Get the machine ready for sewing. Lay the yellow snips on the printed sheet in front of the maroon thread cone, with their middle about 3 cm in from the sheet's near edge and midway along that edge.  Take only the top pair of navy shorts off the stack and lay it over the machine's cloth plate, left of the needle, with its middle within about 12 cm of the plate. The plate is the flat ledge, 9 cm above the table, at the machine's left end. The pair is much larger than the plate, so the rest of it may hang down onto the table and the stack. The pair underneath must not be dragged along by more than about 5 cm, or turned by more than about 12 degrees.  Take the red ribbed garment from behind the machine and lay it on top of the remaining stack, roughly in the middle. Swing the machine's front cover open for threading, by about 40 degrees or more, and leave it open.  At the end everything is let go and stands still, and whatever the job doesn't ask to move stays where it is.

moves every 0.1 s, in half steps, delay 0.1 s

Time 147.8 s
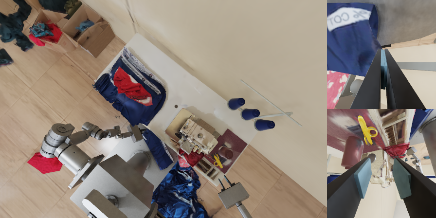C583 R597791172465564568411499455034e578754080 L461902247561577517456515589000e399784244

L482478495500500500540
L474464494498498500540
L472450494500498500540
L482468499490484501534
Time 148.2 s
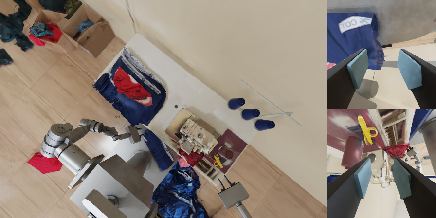C583 R597791172465564568411499455034e578754080 L456896244561578516458515589056e396782254

L496490502482472501517
L504496500480472500500
L502496498480472500500
L504496500480470500500
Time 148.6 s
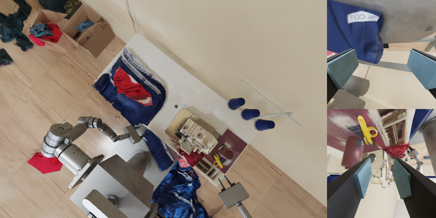C583 R597791172465564568411499455034e578754080 L456893244558580517442525578081e394781260

L504496498480470502500
L504496498480472502500
L506498498480472500500
L508498499480470500500
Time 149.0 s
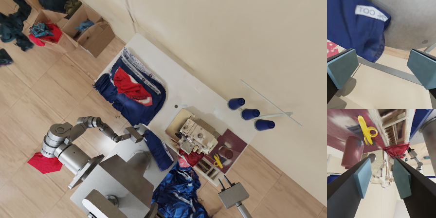C583 R597791172465564568411499455034e578754080 L457892244553583517427535558081e394780261

L508498499480470500500e509496507
L508498499480470500500e511494507
L510498499480472500500
L510498497480472500500
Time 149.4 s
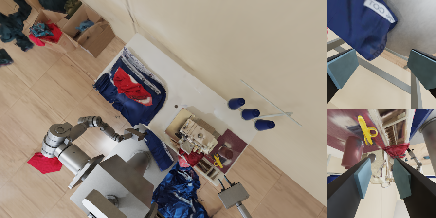C583 R597791172465564568411499455034e578754080 L458892243548586515415542531081e395780262

L508498499480470500500
L508498499480470500500
L508498499480472500500
L506498498488484501500
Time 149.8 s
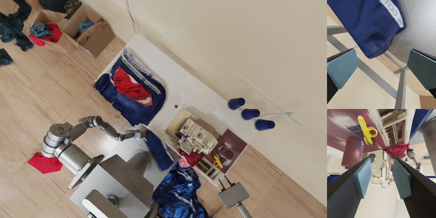C583 R597791172465564568411499455034e578754080 L460891243545588512411545505081e395780263

L504498500490486501500
L506498498486480501500
L506500500488482499500
L506500500490484499500
